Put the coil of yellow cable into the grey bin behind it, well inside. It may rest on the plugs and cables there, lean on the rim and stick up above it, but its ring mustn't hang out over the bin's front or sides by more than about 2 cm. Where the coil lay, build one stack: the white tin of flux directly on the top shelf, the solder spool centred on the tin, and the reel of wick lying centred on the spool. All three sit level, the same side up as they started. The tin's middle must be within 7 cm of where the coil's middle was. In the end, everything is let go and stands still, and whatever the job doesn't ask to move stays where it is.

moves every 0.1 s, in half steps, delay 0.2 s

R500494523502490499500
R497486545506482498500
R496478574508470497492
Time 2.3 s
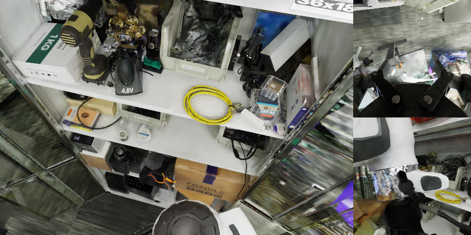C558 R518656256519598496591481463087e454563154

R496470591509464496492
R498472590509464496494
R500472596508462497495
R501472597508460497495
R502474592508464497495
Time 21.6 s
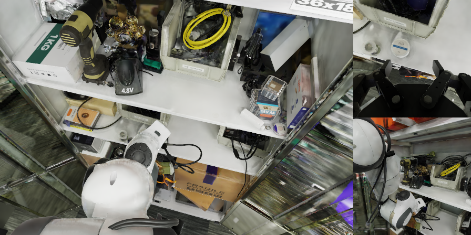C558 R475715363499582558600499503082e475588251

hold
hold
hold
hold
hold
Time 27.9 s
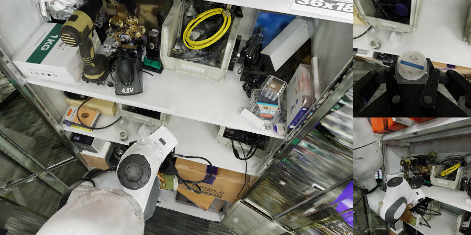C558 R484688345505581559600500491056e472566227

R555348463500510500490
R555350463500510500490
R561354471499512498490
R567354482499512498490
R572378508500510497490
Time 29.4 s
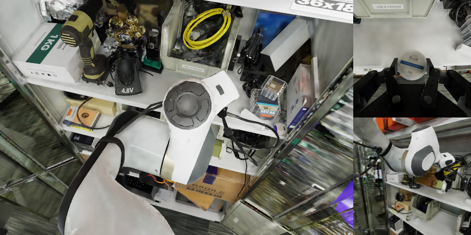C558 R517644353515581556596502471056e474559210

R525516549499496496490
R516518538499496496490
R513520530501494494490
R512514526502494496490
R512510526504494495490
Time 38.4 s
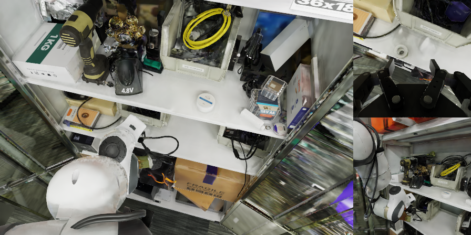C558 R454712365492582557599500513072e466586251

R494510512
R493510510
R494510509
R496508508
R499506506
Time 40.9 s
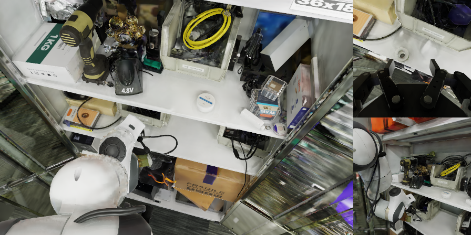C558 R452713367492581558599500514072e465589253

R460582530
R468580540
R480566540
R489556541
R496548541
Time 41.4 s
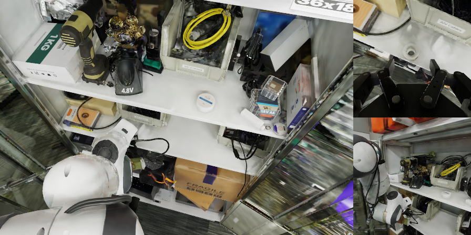C558 R445723367492582556599500515072e461595257

R498542540
R497536532
R497534530
R498532527
R498532527
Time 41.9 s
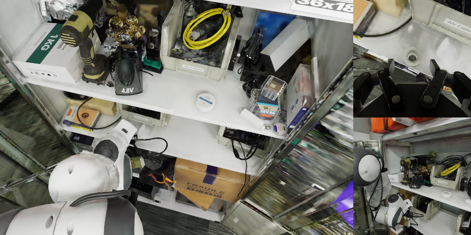C558 R444728371492582557599499515072e459602260

R498532524
R498532524
R499532521
R499528518
R499524516
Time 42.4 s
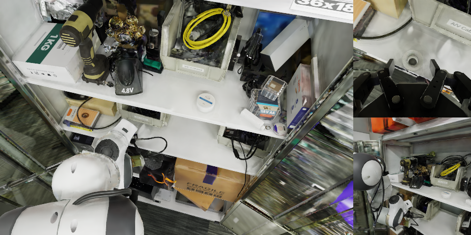C558 R444731374492581558599499515072e459605262

R500522513
R501520512
R500518510
R500512507
R501506504
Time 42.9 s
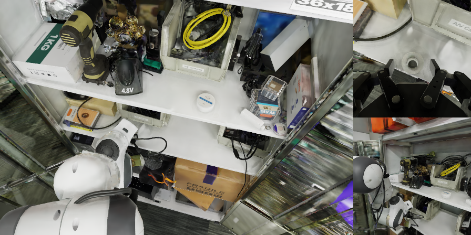C558 R443733375492581558599500514072e459607263

hold
hold
R502496499
R502498496
R502498496
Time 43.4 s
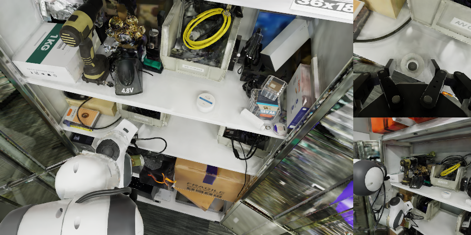C558 R443734376492581558599500513072e458609263

R501498494
R501498494
R501498494
R501498494
R501498494
R501498494
R501498494
R501498494
R499498496
R500496497
R500496497
R500496497
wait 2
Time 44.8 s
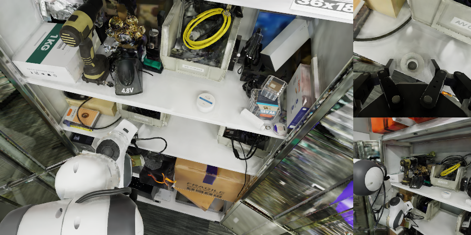C558 R444735376492581558599500514072e458609263

hold
hold
hold
R500500503498498501460
R500500503498498501460
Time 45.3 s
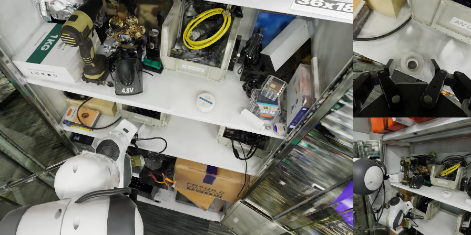C558 R444734376492581558599500514072e458609263

R500500503498498501460
R498500501498498501460
R496502501500498500460
R496502501500498500460
R496502501500500500460
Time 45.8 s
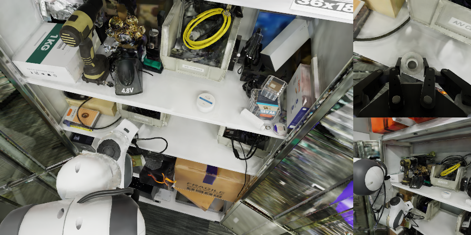C558 R444734376492581558599500514042e459609263

R498502501500500500460
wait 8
R504476495
R505450486
R518420458500504500490
R534398426
R548386395497508500490
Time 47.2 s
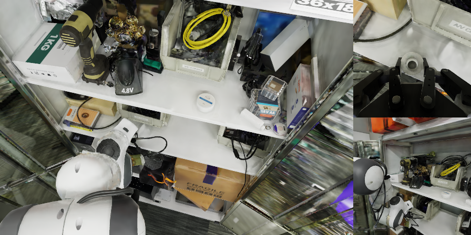C558 R444732376491581558599500515041e460606262

R558380375498508501490
R544408396498506501490
R545406398498508501490
R548400401501508502490
R557382406501510502490
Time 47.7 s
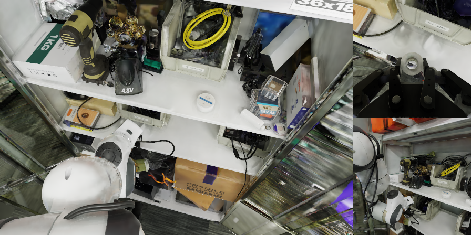C558 R452716363494581558599500511041e463589252

R568368411503512500490
R576356422503514500490
R577354429500514500490
R578354438498516501490
R578354448498516501490
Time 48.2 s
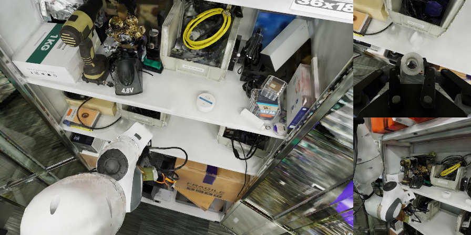C558 R463697352498581559600500505041e467573237

R579356452498516501490
R579358455500516500490
R578360458501516502490
R577360459501516502490
R575362460501516502490
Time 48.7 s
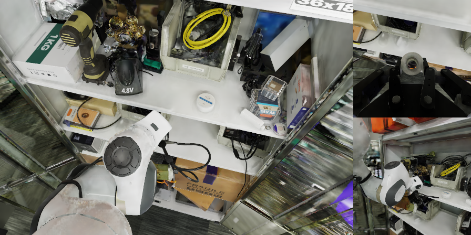C558 R479672346504581558600499495041e470561216

R575362463501516502490
R579362475501516502490
R584364488501516502490
R584390514503514500490
R581416536503512500490
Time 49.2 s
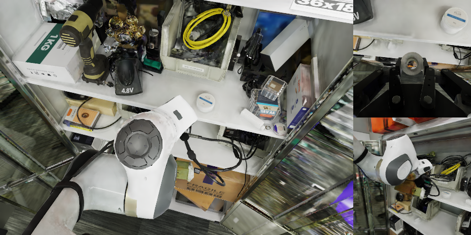C558 R495648339509582557599500484041e470556198

R576440553502510499490
R552464551500506500490
R549482568500506500490
R550496582
R558500596502506499490
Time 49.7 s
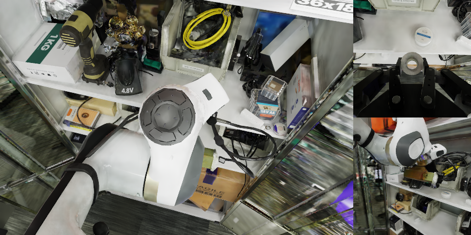C558 R509635342514581556597500476041e471556196

R548502582
R546512586
R543518583501502502490
R542520581502502503490
R531514567
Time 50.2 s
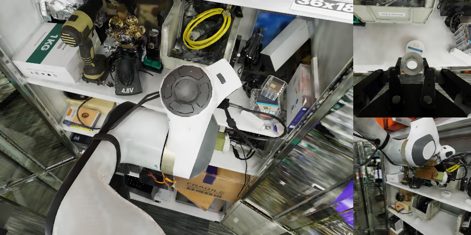C558 R517636352516582555596499473041e474558207

R521520554
R513524543
R508524537
R507520532
R506514531506498498490
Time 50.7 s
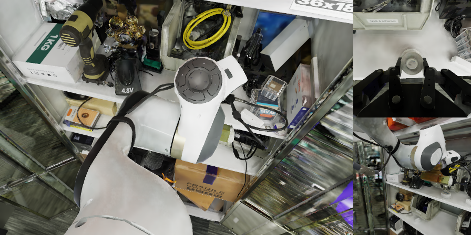C558 R522642358516583554596500471041e476561216

R505512529508498497490
R503506528508498497490
R504506525508498497490
R503506523506498498490
R501506522506498498490
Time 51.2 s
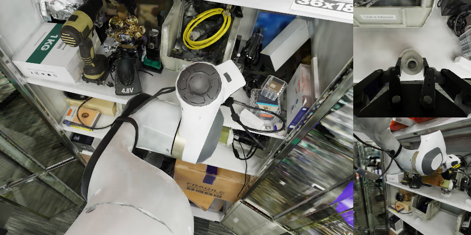C558 R522646359516583554596500471041e476562219

R501506522506498498490
R501502522506498498490
R503502520506498498490
R502502519506498498490
R502502519506498498490
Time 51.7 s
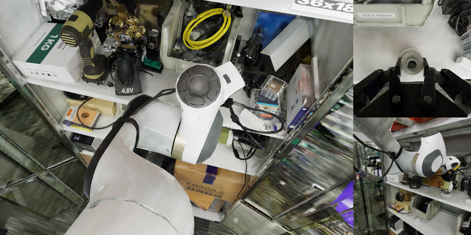C558 R522648360516583554596500471041e477563220

R502502519506498498490
R502502519506498498490
R502502519506498498490
R501502517506498498490
R498502511
R498502507
R496502505
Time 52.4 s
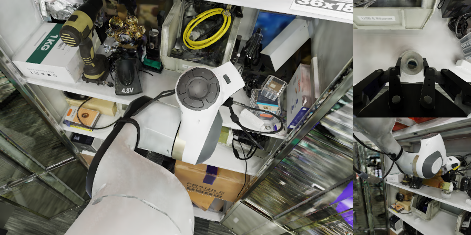C558 R523648362517581556596500471041e477563220

R497502502
R497502502
hold
hold
hold
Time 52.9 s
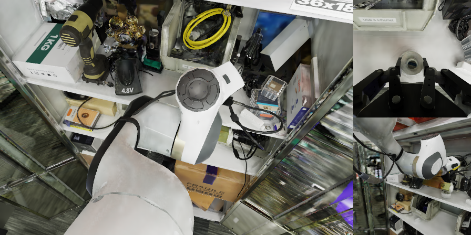C558 R523648362517581557596500472041e477563221

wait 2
R499498498
R497494500
R497492502
R495490504
R497490502
R498492501
R502494499
R503498498
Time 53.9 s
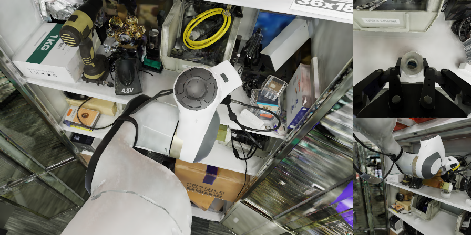C558 R521648363517581557596500472041e477564221

R503500498
hold
hold
hold
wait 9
R499500498498498501535
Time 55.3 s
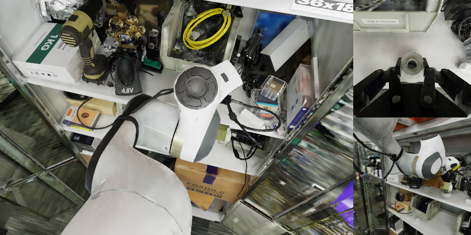C558 R522648363517581557596500472041e477564222

R499500498500498500535
R500500500500498500535
R500498500500498500527
R501494502502498499519
R501494502502498499510
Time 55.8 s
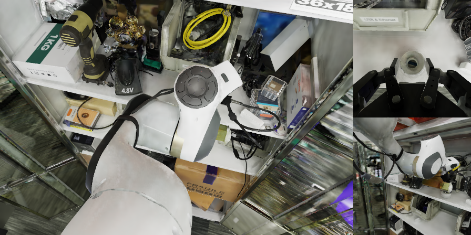C558 R522649363516581556596500472061e477564222

R501494502
R501494502
R500494500
R498496501
R497498500
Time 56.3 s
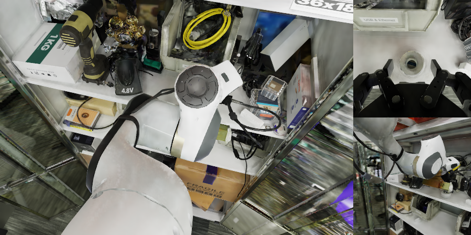C558 R522648363517581556596500472076e477564222

R496498501
R497498500
hold
R493476485
R490456470
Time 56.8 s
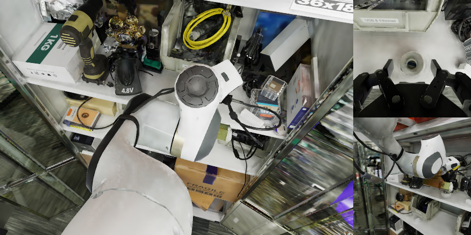C558 R522648363516581556596499473076e477563221

R487430450501502502500
R483418428500504503500
R499432420498520507500
R519452420498534511500
R538478428498546514494
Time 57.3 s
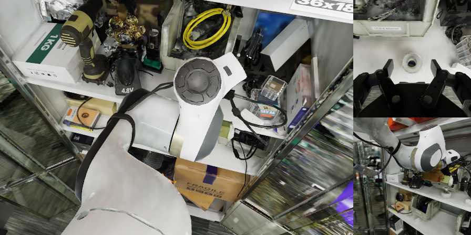C558 R521638361517580558596501472076e476561216

R551496438499552516494
R554504446499554516493
R556504452502554516500
R555500453502556516500
R556496455502556516500
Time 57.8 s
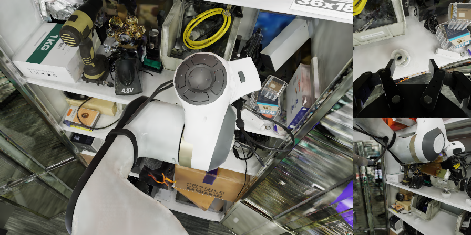C558 R529631352525580554585509448068e475558208

R559496455502556516500
R561496458502556516500
R565500460504556515495
R568504461503556513495
R571510461503558513500
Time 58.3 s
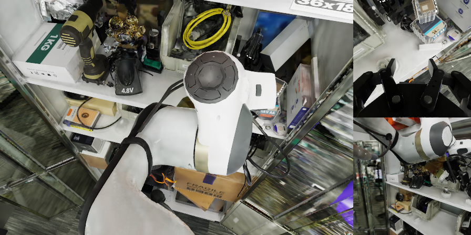C558 R539631345532582547563519425067e476558207

R574516461503558513500
R576520465503558513500
R579524468503558513500
R584532471503558513500
R586540474501556512500
